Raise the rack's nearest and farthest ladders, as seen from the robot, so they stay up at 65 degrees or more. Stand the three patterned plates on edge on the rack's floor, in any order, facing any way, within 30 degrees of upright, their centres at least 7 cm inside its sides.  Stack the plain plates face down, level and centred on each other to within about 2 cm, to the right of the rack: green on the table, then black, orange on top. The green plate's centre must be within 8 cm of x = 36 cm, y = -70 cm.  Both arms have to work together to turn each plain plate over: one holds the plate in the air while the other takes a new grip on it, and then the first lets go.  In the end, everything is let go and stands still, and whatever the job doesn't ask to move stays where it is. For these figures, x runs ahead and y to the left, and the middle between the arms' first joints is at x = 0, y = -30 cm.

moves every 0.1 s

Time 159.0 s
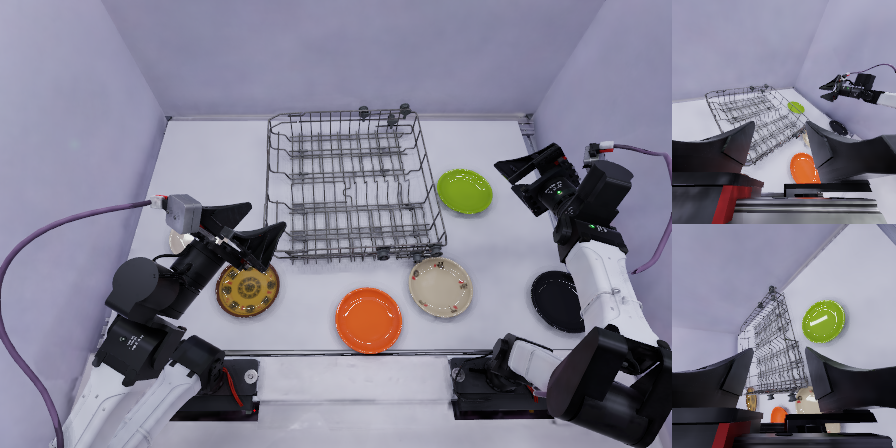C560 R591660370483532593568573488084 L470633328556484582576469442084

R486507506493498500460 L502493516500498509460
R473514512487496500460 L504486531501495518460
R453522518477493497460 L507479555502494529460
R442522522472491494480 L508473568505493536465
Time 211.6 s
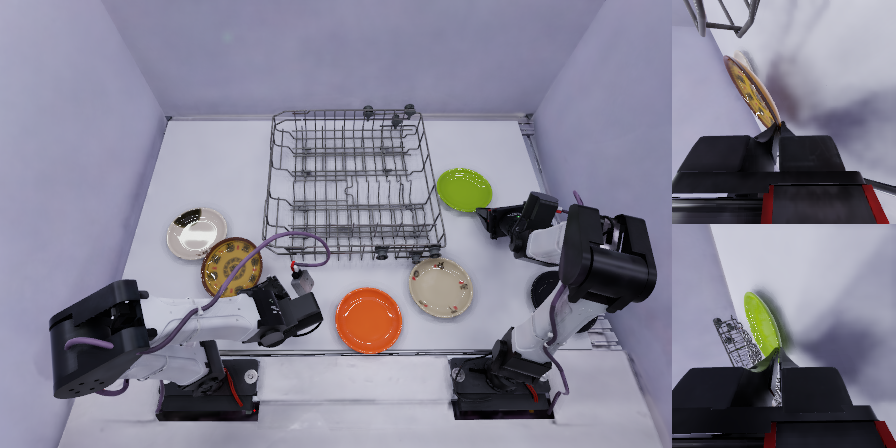C560 R597713381499560580516579441004 L447704320466562571549576457004

L462443504483482496497
L453455498473482493497
L456465491471486485497
L463470487471491478497
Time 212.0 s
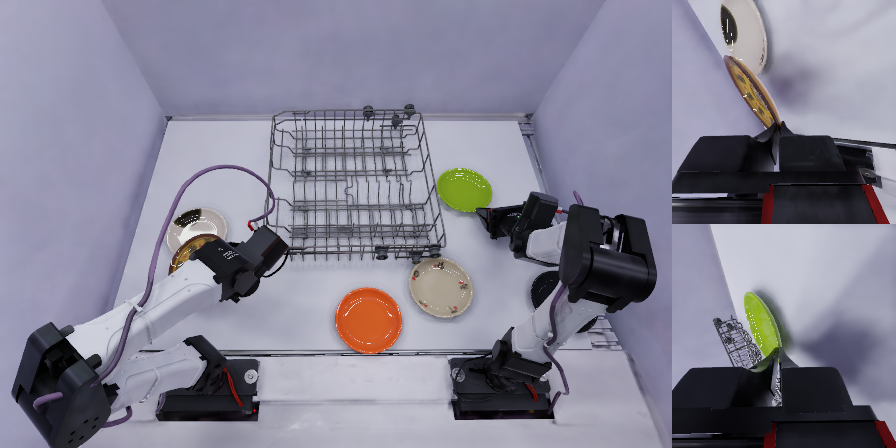C560 R597713381499560580516579441004 L433692320461582542575554463004

L476458499484497469497
L486446513497500463497
L500434536510504465497
L509428551518507470497
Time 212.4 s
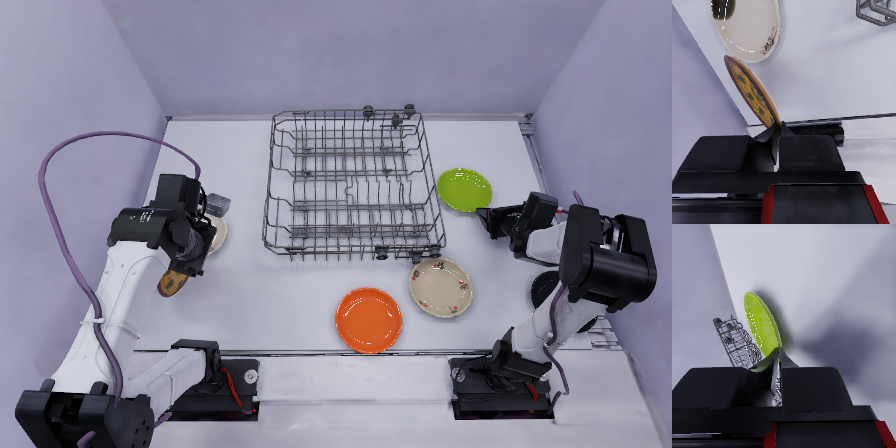C560 R597713381499560580516579441004 L427677324490594534596518477004

L519433563519510476497
L523438568519509479497
L528445571517506482497
L532448573516504484497
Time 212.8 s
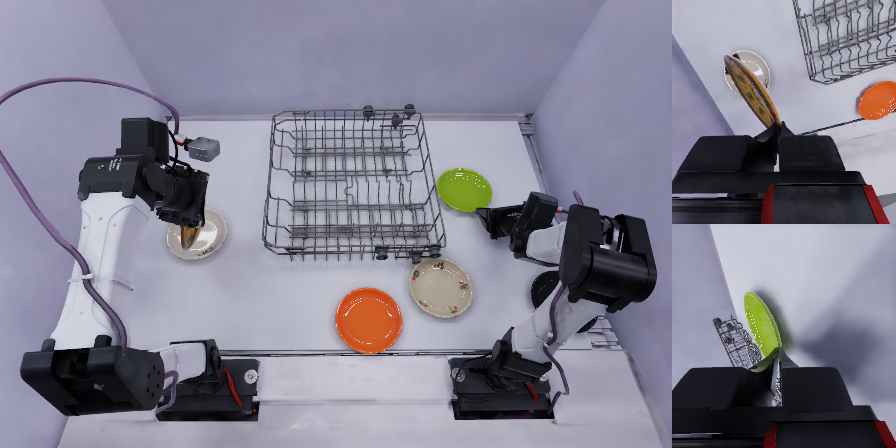C560 R597713381499560580516579441004 L434661343515588545597496475004

L541454575515502485497
L549458576514502485497
L559464573513501485497
L563467572512500485497
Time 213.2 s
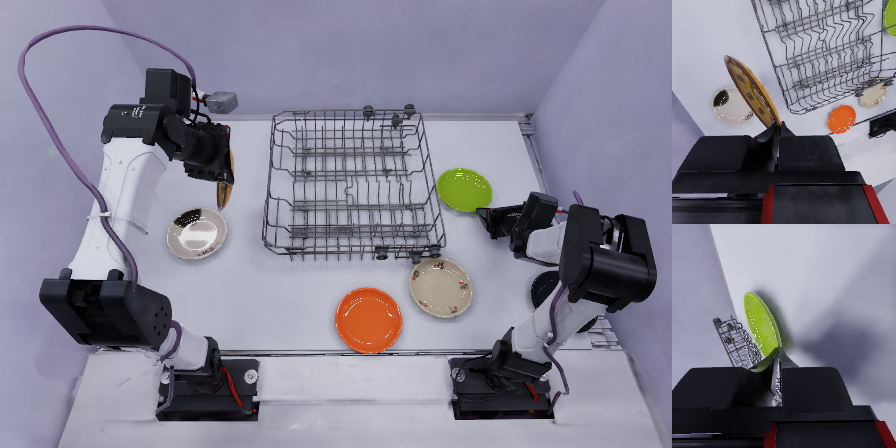C560 R597713381499560580516579441004 L449654363530583548595480475004

L568471567511500485497
L572473564511500485497
L576476558510500485497
L579477554510500485497
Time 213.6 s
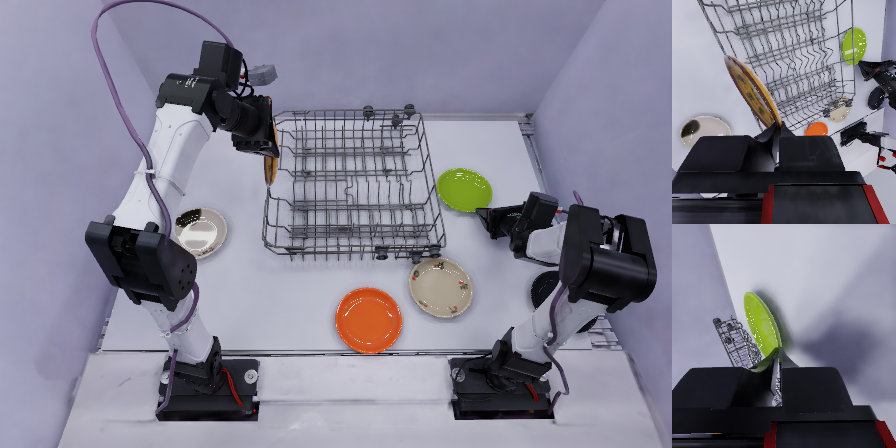C560 R597713381499560580516579441004 L471653378542578546591466475004

L583479548509500484497
L585481543509500484497
L584487536508500484497
L583490531508501484497
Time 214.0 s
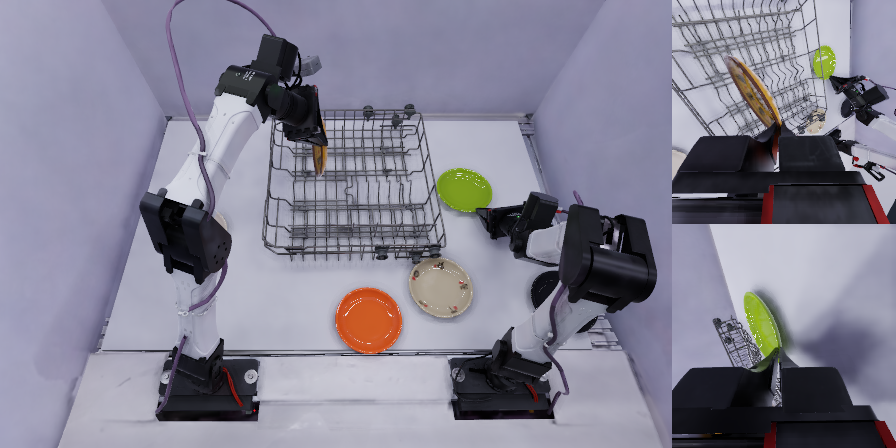C560 R597713381499560580516579441004 L496656388553574542585452477004

L566496525509500487497
L550500522510500489497
L526515513506499495497
L510532506501500500497
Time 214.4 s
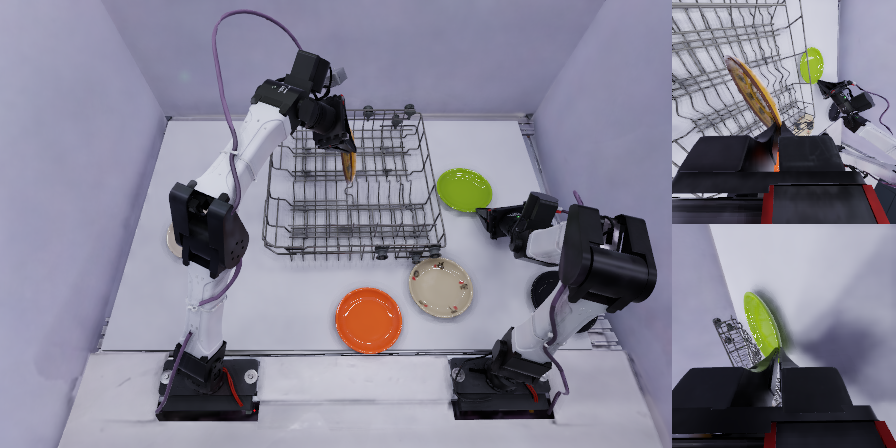C560 R597713381499560580516579441004 L509665389558572538581445481004

L504522505502500502497
L504503507507501501497
L506485513512502499497
L506483513513502499497
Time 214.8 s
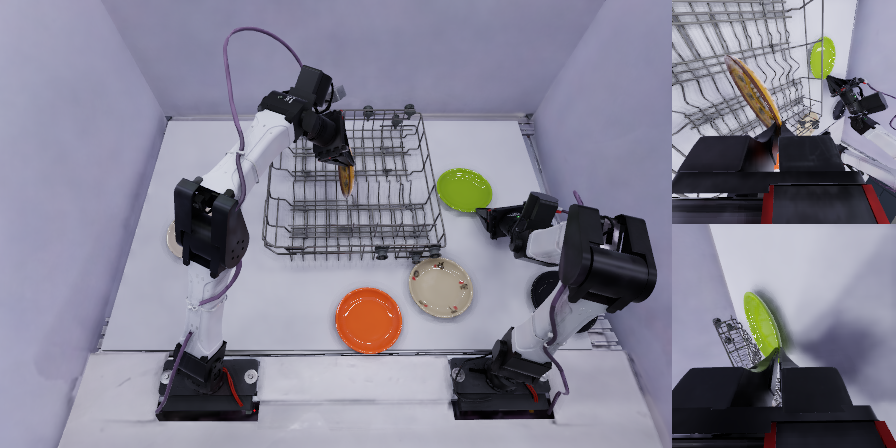C560 R597713381499560580516579441004 L508673387556576533583445486004

L506484512512502499497
L506484512512502499497
L505485511511501499497
L504486509510501500497
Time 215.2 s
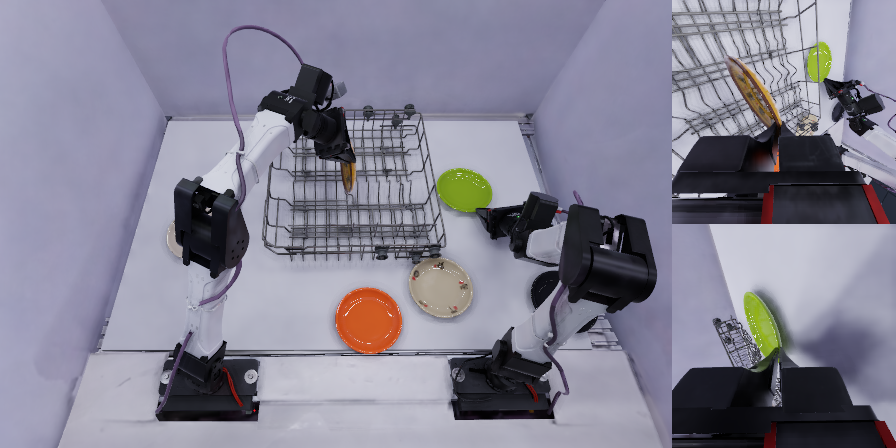C560 R597713381499560580516579441004 L509671389557573537582445483004

L502489506508501501497
L501491503506501501497
L499492501504500501497
L498493500
